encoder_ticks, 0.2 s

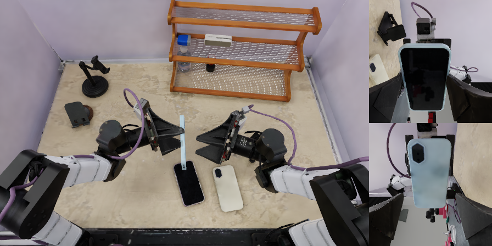R joints 19 90 23 67 -50 90, 260 -52 191, 36 93 -1, -2 0 -100, 91. L joints -25 99 33 65 45 -90, 288 9 190, 34 -94 -1, 2 0 100, 75. Camera -2 -17 802, 48 2 -88, 0 -100 -2
2266,3076,2308,2811,1483,3073,91,1766,3170,2423,2790,2560,1020,75

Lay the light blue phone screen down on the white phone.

2266,3076,2308,2811,1483,3073,92,1766,3172,2421,2791,2560,1019,50
